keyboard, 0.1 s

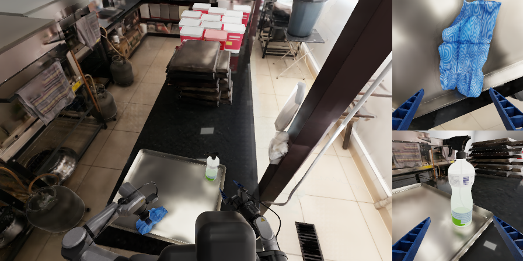R 213 1085 537, -52 13 85, 85 0 52, 100. L -281 1147 370, 0 100 0, 77 0 -63, 100. Camera 1240, 1 74 67, 100 -2 0

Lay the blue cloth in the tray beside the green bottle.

R> d13 r1 s21
